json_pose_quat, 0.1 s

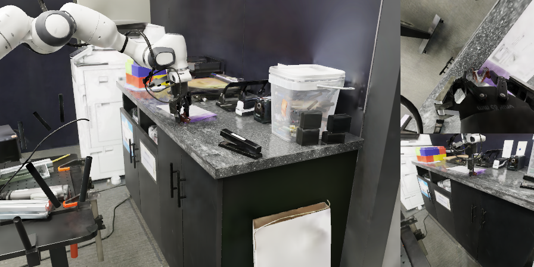R 761 241 122, 8 0 -100, 74 67 6, 66. Camera 310 -1146 579, 34 88 -34, 93 -36 0
{"arm": {"position": [0.761, 0.241, 0.122], "rotation": [0.036, 0.405, 0.913, 0.017], "gripper": 0.066}}

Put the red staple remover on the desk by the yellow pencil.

{"arm": {"position": [0.768, 0.242, 0.121], "rotation": [0.040, 0.397, 0.916, 0.032]}}
